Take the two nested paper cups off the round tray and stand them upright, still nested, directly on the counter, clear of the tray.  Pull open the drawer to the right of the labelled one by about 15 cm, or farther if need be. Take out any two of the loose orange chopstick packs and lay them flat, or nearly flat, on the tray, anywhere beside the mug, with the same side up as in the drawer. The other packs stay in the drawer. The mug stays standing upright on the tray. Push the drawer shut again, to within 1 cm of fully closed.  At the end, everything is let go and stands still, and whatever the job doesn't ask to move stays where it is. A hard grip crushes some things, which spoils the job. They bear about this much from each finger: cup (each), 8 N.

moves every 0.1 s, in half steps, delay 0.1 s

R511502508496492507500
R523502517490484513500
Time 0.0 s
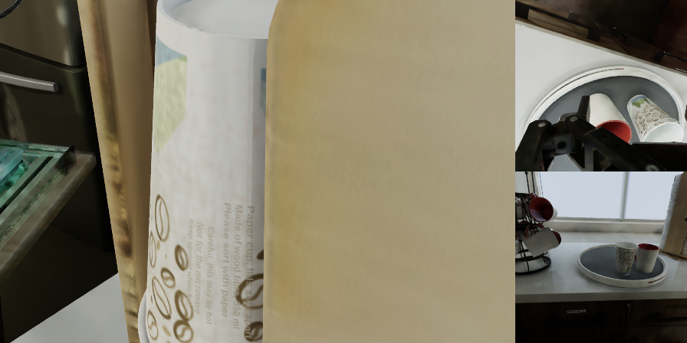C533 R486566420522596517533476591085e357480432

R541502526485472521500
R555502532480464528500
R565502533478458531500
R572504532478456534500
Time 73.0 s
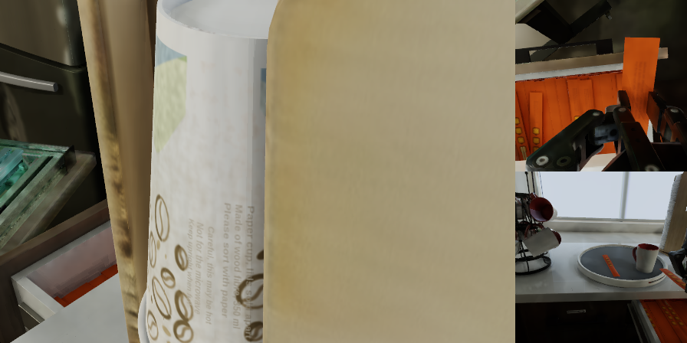C533 R472597453487599508573504568020e374478443

R596510533499488493490
R608510536497486492490
R589510534499490493490
R592514534499492493490
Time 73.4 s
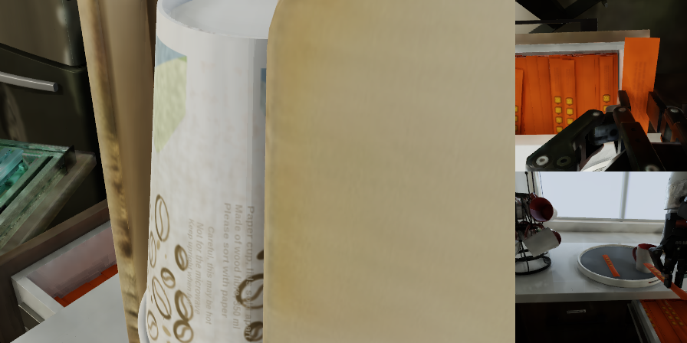C533 R484597454489599505567503574020e385476440

R596514530499494493490
R606514529500492492490
R591514530501496493490
R592516526501496493490
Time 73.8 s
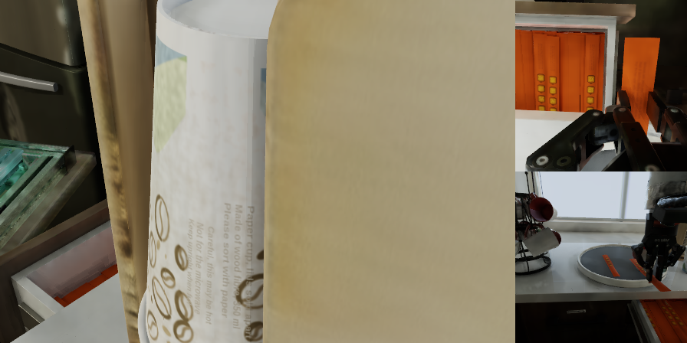C533 R496598455492600503563503578020e396477436

R596518522501496493490
R608516519501496493490
R589514523503498494490
R592518517504498496490
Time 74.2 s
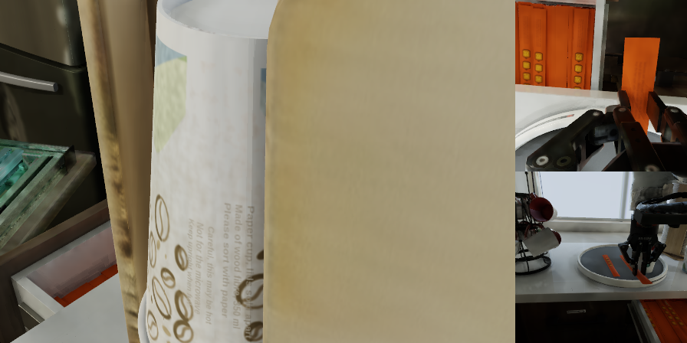C533 R508599453494600501560503580020e407479431

R595520512
R602520505503500494490
R585518510
R585518510503500497490
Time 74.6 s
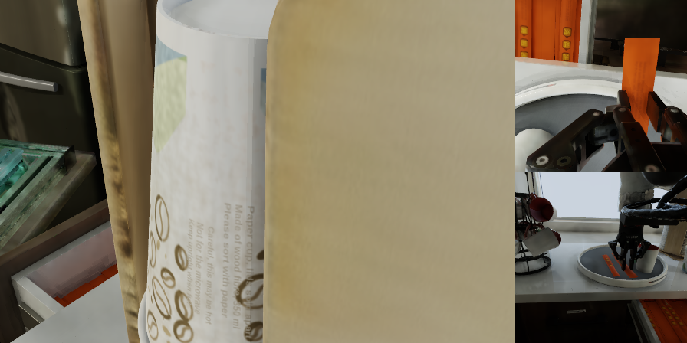C533 R520601450496600500558502582020e417483426

R588518510
R596518508500498497490
R579516513
R584518515
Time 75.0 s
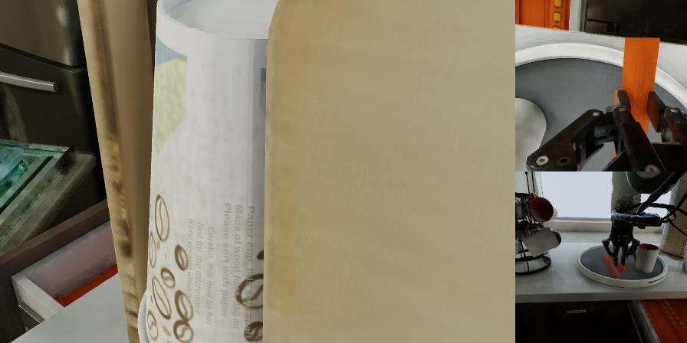C533 R531603446498600500556501583020e426488422

R588518513501498499490
R598516509
R581514515
R584518515501496499490
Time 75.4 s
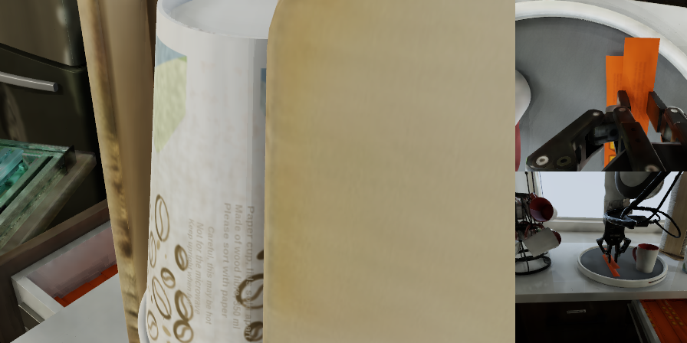C533 R542605442498600499556502583020e435494420

R588520513501494499490
R592518512501494499490
R581518515503494497490
R570526521503494497490
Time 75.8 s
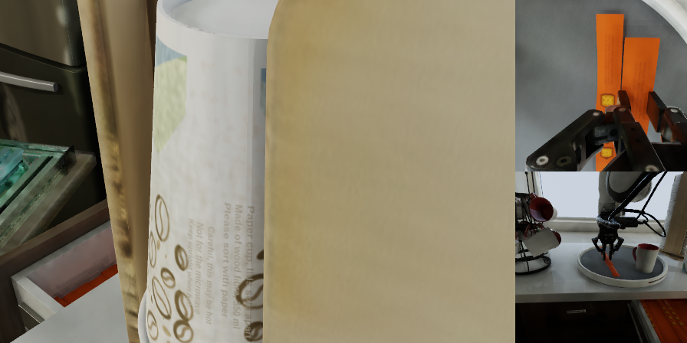C533 R553607439499600499555502583020e442501418

R557532528
R547532532
R539530535
R533524535
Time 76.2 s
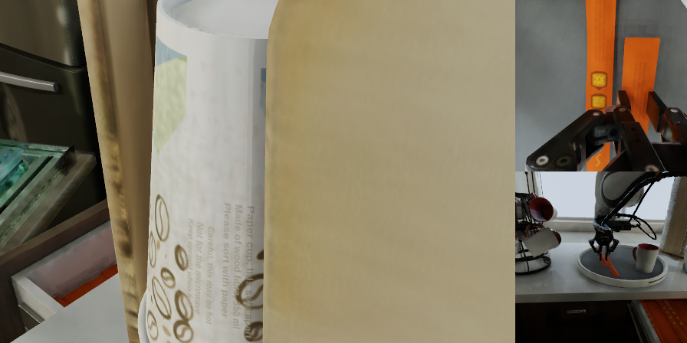C533 R560611437500600499554501584020e448507418

R526520534
R519518532
R513516532
R509514534
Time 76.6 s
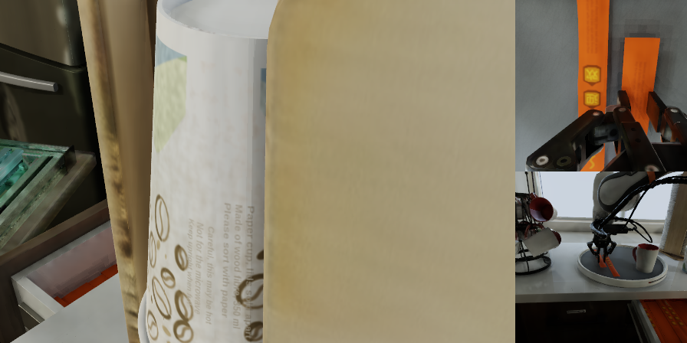C533 R563614437500600499554501584020e450510418

R505512535
R503510534
R503508534
R503506534501498499519
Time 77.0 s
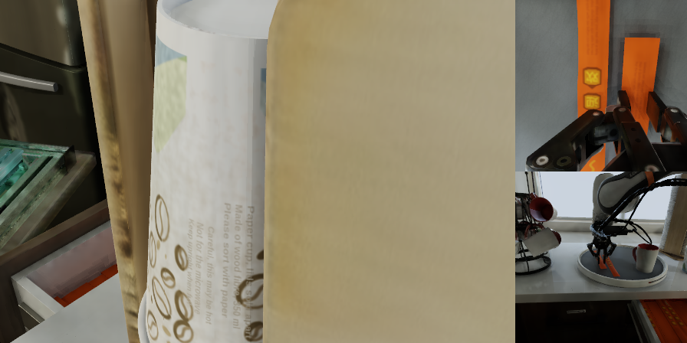C533 R562616437499600499554501584020e451511418

R503506534501496499519
R503504534501496499519
R505504535501496499510
R505504535
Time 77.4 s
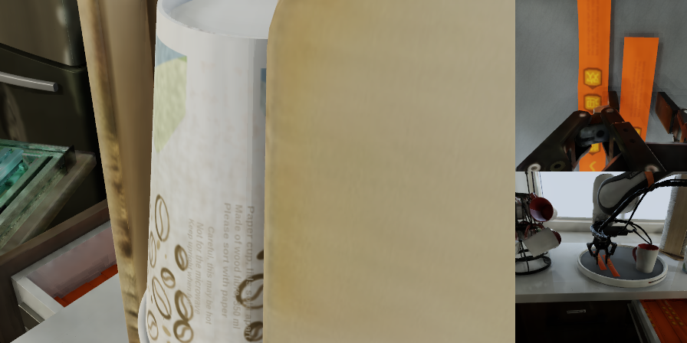C533 R562616437499600499554501584039e451511418

R503504531
R504502521
R507500510
R506502503
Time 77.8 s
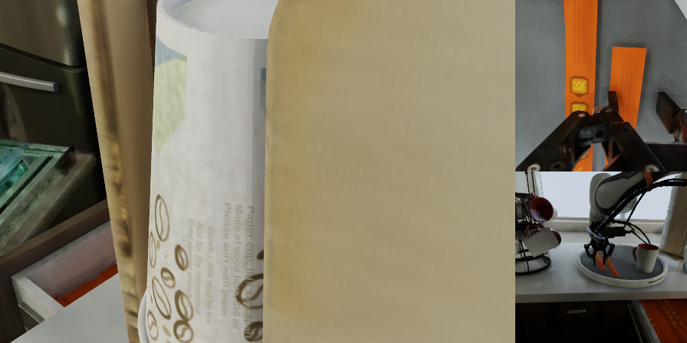C533 R562617441499600499552502585039e451512420

R504502501
R504502501
hold
hold
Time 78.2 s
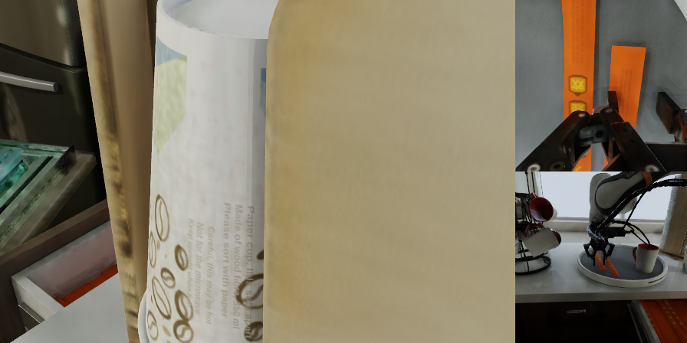C533 R563617441499600499552501585039e451512420

hold
hold
hold
R493472504
R487444507499502499500
